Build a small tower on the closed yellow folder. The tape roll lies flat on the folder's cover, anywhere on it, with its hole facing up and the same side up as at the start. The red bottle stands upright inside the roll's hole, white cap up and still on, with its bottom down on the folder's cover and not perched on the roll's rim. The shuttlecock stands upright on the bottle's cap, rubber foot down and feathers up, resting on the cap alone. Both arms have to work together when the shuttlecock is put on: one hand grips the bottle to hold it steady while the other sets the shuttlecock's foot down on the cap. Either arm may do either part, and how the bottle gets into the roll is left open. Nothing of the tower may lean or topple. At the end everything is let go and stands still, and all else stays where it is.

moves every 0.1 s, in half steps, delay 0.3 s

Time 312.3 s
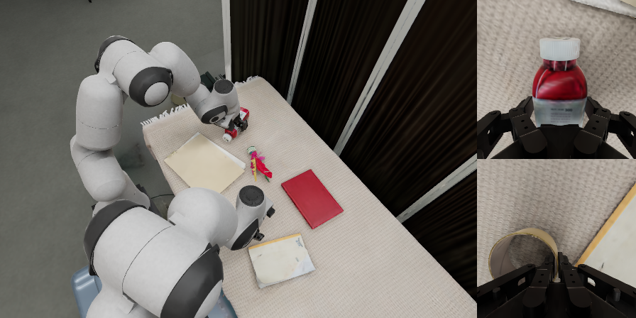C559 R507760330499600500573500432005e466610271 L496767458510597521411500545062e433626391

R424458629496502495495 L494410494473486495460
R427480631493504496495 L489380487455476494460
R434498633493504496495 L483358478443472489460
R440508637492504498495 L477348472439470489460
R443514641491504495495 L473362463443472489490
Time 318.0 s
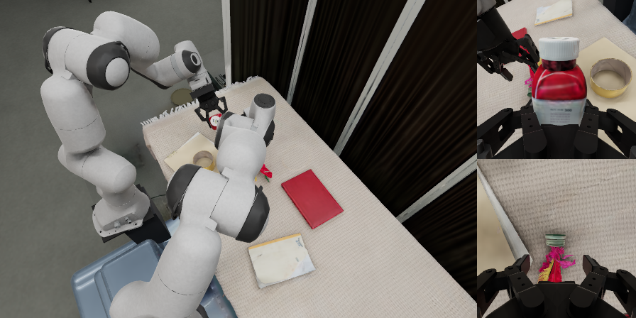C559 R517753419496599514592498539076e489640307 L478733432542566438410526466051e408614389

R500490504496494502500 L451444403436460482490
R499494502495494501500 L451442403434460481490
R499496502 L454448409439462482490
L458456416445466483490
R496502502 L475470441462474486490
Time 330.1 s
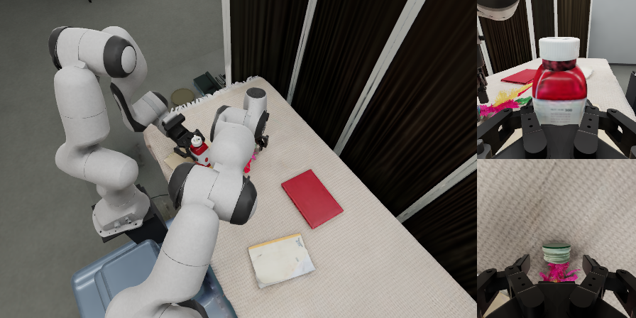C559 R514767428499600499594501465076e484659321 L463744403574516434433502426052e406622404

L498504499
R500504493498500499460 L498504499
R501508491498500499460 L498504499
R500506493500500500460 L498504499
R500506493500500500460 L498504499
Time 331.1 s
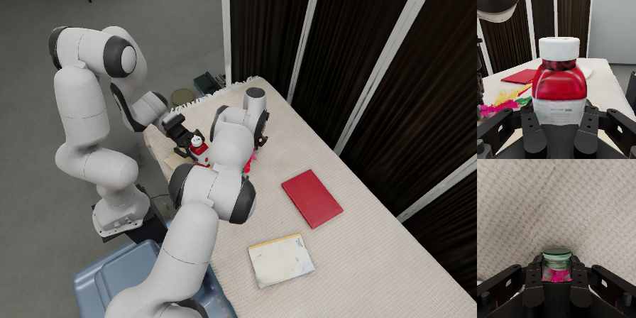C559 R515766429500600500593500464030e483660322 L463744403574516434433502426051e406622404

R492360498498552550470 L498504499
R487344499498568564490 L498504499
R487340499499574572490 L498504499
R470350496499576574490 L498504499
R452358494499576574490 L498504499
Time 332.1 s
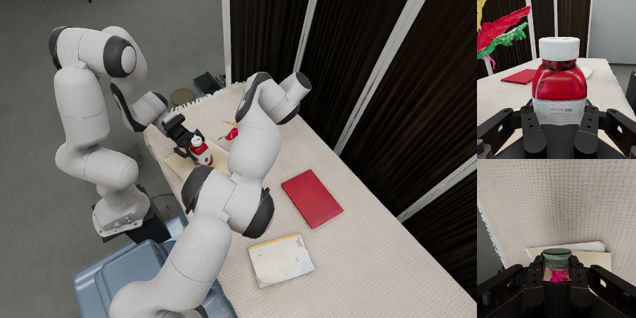C559 R507727428444581516532539414030e493649310 L463744403574516434433502426051e406622404

R373440428493580566490 L498502499
R373456421489582564490 L498502499
R372470413488582563490 L498502499
R378476412487580560490 L498502499
R381476414489580557490 L498504499
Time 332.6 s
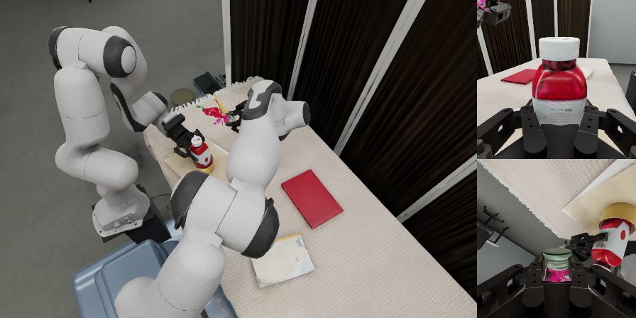C559 R485712424426548547468537413030e489631295 L463744403574516434433502426051e406622404

R399484420490572548490 L498502499
R413488428492564540490 L498502499
R449500448496542521490 L498502499
R482508468499524506490 L498502499
R506508487501514498490 L498502499
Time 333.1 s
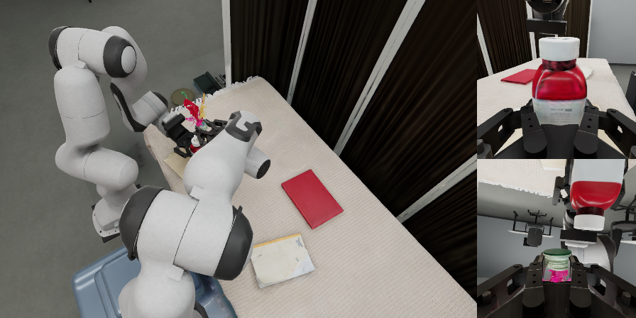C559 R461710413440523577422505438030e477617283 L463744403574516434433502426051e406622404

R515504502505510496490 L498502499
R514496508507506497490 L498502499
R512492512507506497490 L498502499
R511490513507504497490 L498502499
R509490512507504497490 L498502499
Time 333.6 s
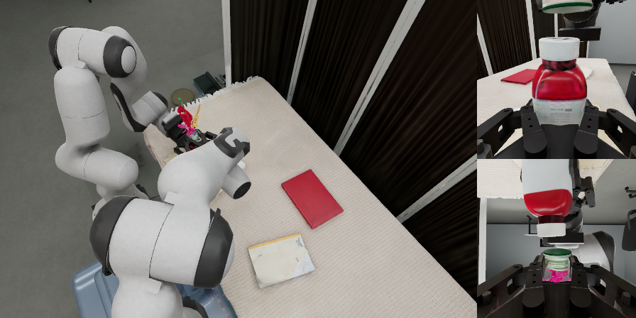C559 R457713407446524581417499445030e470613279 L463744403574516434433502426051e406622404

R509490512507504497490 L498502499
R509490512507504497490 L498502499
R507490511507504497490 L499502497
R505492510 L498502499
R501492510 L498502499
R499494506 L498502499
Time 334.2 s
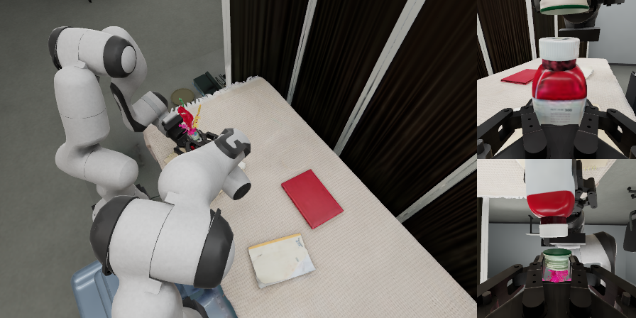C559 R458713407448523582416501446030e470613279 L463744403574516434433502426051e406622404

R499498506 L499502497
L498502499
hold
hold
hold
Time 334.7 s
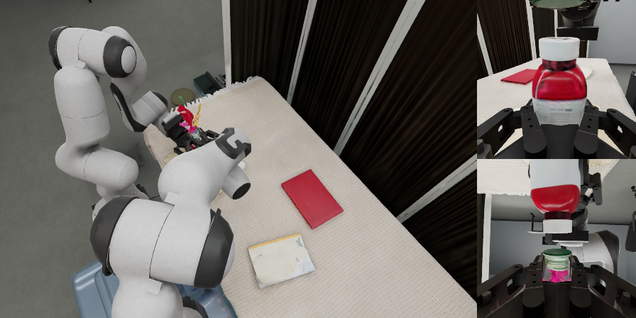C559 R458712408448522583416502446030e470613279 L463744403574516434433502426051e406622404

hold
hold
hold
hold
R500500496
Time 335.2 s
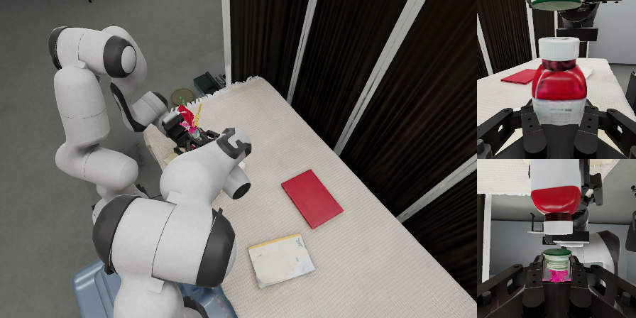C559 R458712409448522583416502447030e471614280 L463744403574516434433501426051e406622404

R501502494503500502490
R501506494
R501512494
R501518494
R500522493
R501524494
R501524494
R503522495
R503518495
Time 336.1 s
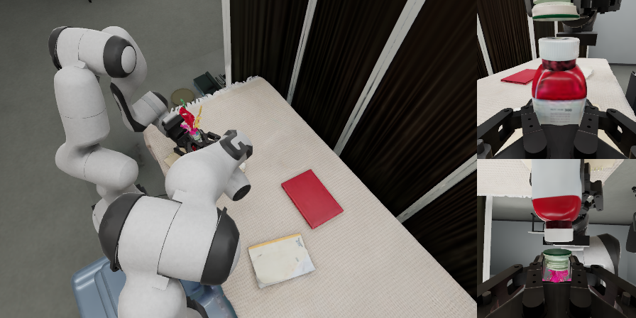C559 R459716408448522583415503447030e473615281 L463744403574516434433501426051e406622404

R504510498
R504506498
R504504498
R502504497
R502504497
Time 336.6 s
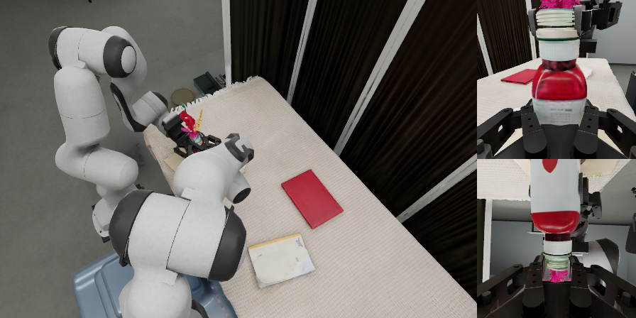C559 R459719408448522583415503447030e476616283 L463745403574516434433502426051e406622404

R502504497
R502504497
R502504497
R500504496
R498504496
R498504496
R498504496
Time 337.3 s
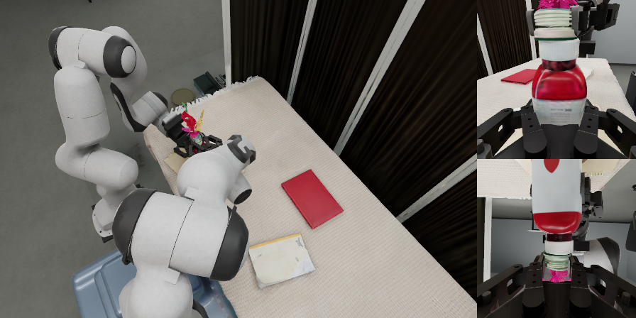C559 R459719408448519583415502447030e476617283 L463745403574516434433501426051e406622404

R498504496
R498504496
R498504496
R499502497498500499540
R501502498500500500540
R501502498500500500540
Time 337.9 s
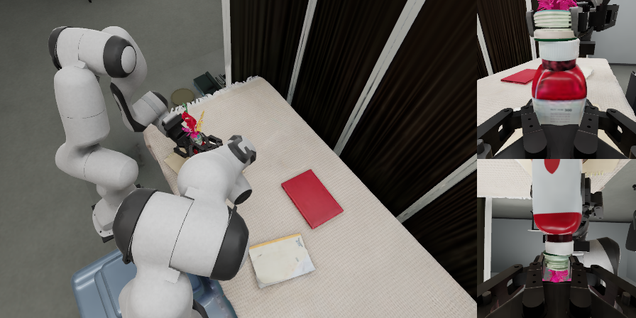C559 R459719408448519583415502447030e476617283 L463745403574516434433501426051e406622404

R503498499500500500540
R509492485500498500537
R519482472500498500527
R540470438503498499518 L498502499502502501534
R557458406503498499509 L498502499502502501534
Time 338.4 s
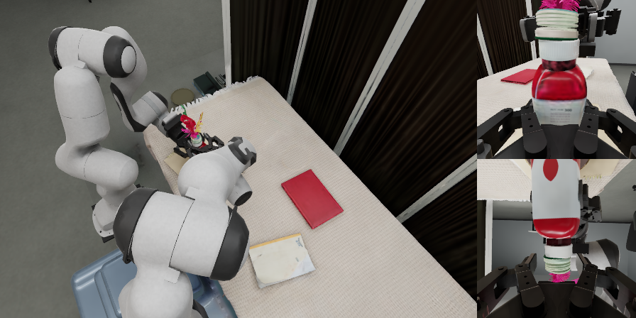C559 R460721407449520583415501447067e476616282 L463745403574516434433502426051e406622404

R566450388 L498502499502502501534
R564446382 L499494502498500499526
R547450400 L486486519498500496517
R530456420 L472482535498500496508
R511464448 L443474564
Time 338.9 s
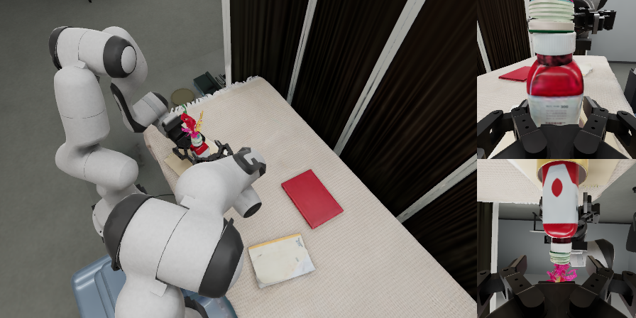C559 R471719394450520584415503448085e473613277 L463746402573518434432501426077e405622404

R498472468498494503500 L419466591
R492476483500494504500 L408460601496496495500
R493478489500494504500 L407460603495496497500
R494480491500496504500 L426466584493498496500
R495482492 L446472566491500495500
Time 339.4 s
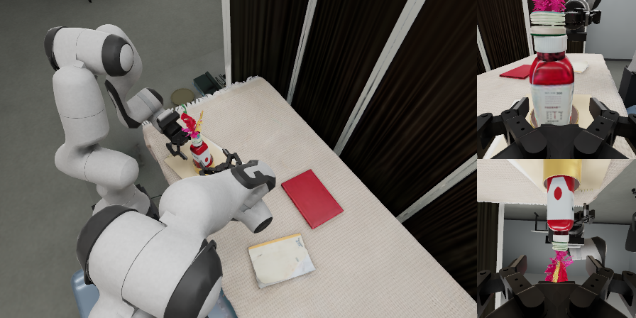C559 R475716385450520584414503448085e467610270 L453745411572520433432503427085e402622405

R498484492 L472480542491500495500
R499488495 L488486523490502497500
R498494496 L496488514490502497500
R497498498 L498486511490502497500
L498484511490502497500
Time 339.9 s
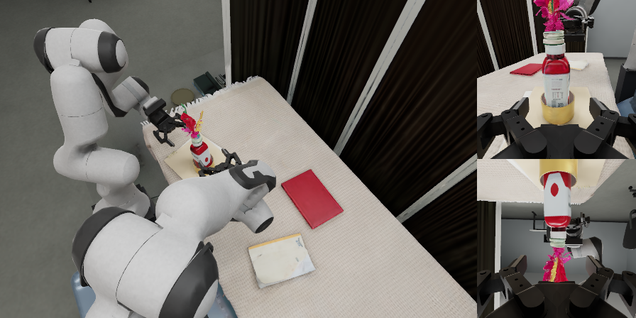C559 R475714384448519583415502447085e465609269 L442742421573520435433503426085e398622407

L498484511493500496500
L497488512495500497500
L497494510
R502500504 L497496505
hold
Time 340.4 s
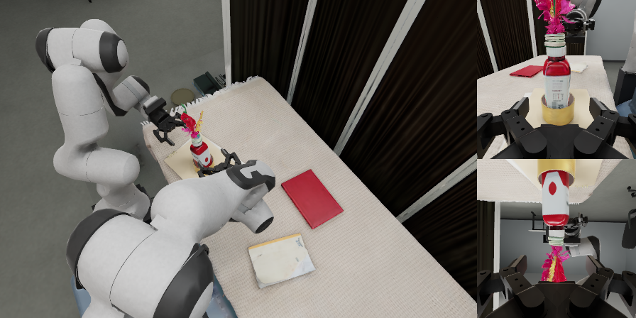C559 R474713384448520583415502447085e464609269 L442740422573517434433502426085e398623408

hold
hold
hold
hold
hold
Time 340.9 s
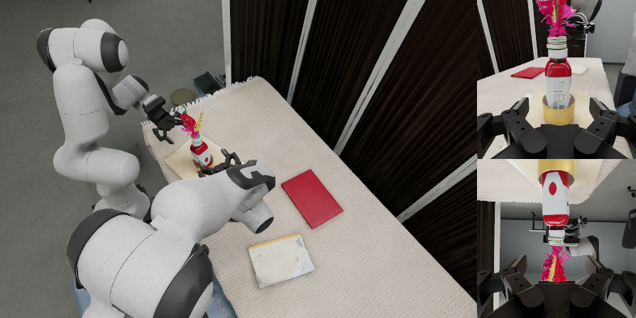C559 R474713384448520583415502447085e464609269 L442740422573516434433502426085e398624409

hold
hold
hold
hold
hold
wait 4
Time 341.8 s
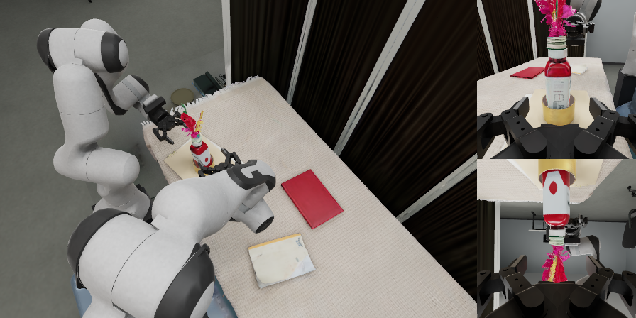C559 R474713384448519583415502447085e464609269 L442740422573516434433501426085e398624409

done
